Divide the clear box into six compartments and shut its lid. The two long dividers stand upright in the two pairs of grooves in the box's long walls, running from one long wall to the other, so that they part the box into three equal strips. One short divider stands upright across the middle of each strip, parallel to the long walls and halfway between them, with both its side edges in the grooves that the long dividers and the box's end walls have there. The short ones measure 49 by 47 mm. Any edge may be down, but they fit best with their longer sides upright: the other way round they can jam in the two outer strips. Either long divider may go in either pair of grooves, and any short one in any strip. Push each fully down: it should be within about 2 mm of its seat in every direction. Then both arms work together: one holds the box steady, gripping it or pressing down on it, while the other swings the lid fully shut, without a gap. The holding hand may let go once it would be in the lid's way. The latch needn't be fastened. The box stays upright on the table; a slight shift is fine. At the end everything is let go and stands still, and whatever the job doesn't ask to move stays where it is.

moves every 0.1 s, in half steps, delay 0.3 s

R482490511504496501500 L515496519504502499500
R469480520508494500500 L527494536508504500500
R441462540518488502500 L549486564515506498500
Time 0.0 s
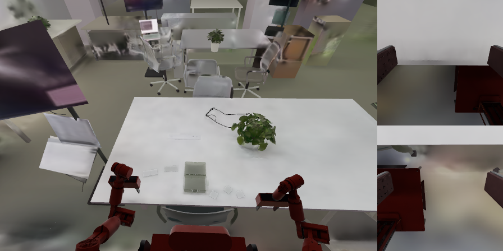C545 R611772343500600502600500496094e637743306 L404770371500600503600500497094e399744327

R420448555524484503500e466472556 L566482585520508498500
R410444560526482504500e463464560 L573480596521510498500
R408442561526480504500 L574478598522510496500
R407442563526482504500 L574478598524510497500
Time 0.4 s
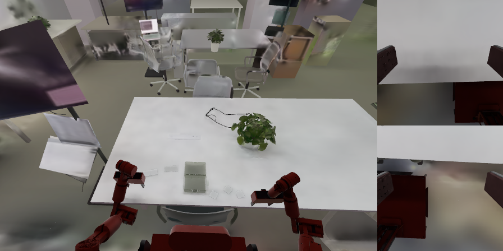C545 R601765350498599512600502502094e632741313 L412767382502599512600499492094e403742330

R407442563527482502500 L575480597523510499500
R408442561527482502500 L569482588520510498500
R410442560526482504500 L563482580518508497500
R418448556524482503500 L543488557513506498500
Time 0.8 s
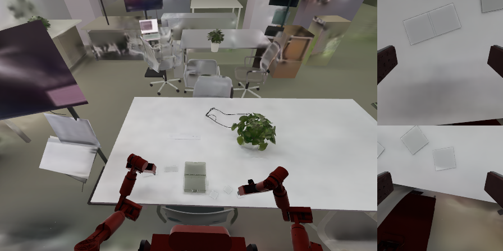C545 R583754361492595529599504515094e623735323 L427763401505596528599499485094e408736335

R423454551522484503500 L526494537509504499500
R447468536515490500500e449498509 L509500518
R466478523510494501500e451506502 L499504504e484496503
R484492510 L494506498e482496503
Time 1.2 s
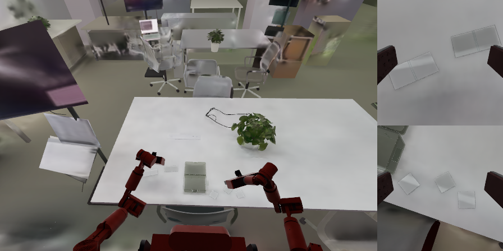C545 R561741376483587547595502530094e612728331 L442758418510591541598499478094e413731339

L492506500
R504504499 L494506498
R504504499 L494506498
R504504499 L496504499
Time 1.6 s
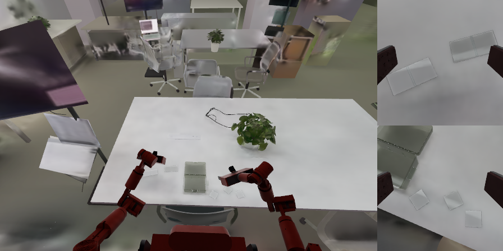C545 R554736380480583552594501534094e605728333 L443758420510590542597499477094e412730340

hold
hold
hold
L496508499499512502466
L490514497497524503466
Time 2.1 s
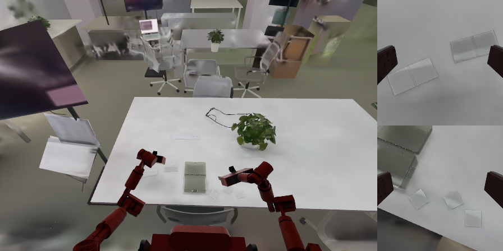C545 R554737380480583552594501534094e605728333 L442758420510590542597499478094e412730340

L483526495494542506481
L477536493494560506495
L471540491494566506500
L471540491491568508500
